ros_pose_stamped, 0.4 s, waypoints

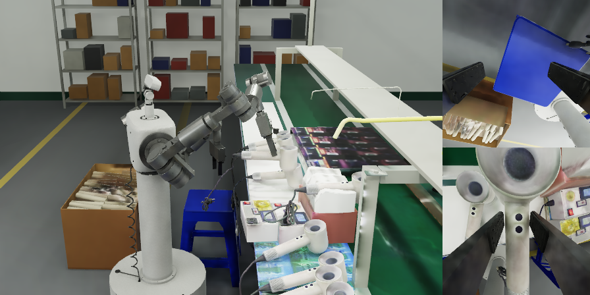R 475 -365 206, 25 -32 -91, -44 -88 18, 37. L 477 431 -194, 2 1 -100, 1 -100 -1, 94. Base. Camera -381 -2151 947, 30 89 -34, 95 -32 0
right_pose: {position: {x: 0.4754, y: -0.3651, z: 0.2065}, orientation: {x: 0.956, y: -0.209, z: 0.160, w: 0.131}}
right_gripper: {position: 0.0373}
left_pose: {position: {x: 0.4770, y: 0.4309, z: -0.1944}, orientation: {x: -1.000, y: -0.006, z: -0.008, w: 0.007}}
left_gripper: {position: 0.0940}
base: {forward: 0.0000, left: 0.0000, turn_left: 0.000}

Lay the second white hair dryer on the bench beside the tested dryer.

right_pose: {position: {x: 0.4965, y: -0.3841, z: 0.1039}, orientation: {x: 0.924, y: -0.246, z: 0.250, w: 0.152}}
right_gripper: {position: 0.0000}
left_pose: {position: {x: 0.4771, y: 0.4311, z: -0.1943}, orientation: {x: -1.000, y: -0.007, z: -0.008, w: 0.007}}
